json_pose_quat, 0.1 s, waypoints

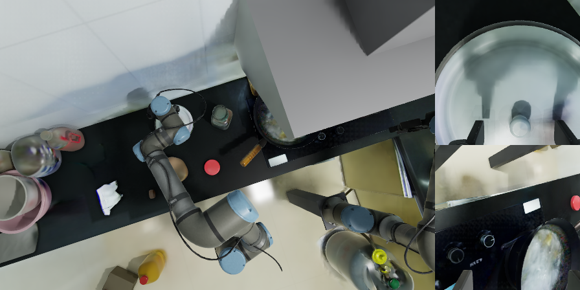R 338 -491 356, 3 63 -78, 22 75 62, 88. L 699 378 120, 0 3 -100, 77 -64 -2, 68. Camera 415 233 1330, 9 -3 -100, -30 -95 0
{"right": {"position": [0.338, -0.491, 0.356], "rotation": [0.024, -0.108, -0.936, -0.333], "gripper": 0.088}, "left": {"position": [0.699, 0.378, 0.120], "rotation": [0.015, -0.906, -0.423, -0.005], "gripper": 0.068}}

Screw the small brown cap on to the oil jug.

{"right": {"position": [0.338, -0.491, 0.357], "rotation": [0.025, -0.107, -0.937, -0.332]}, "left": {"position": [0.700, 0.378, 0.145], "rotation": [0.015, -0.906, -0.422, -0.006], "gripper": 0.087}}
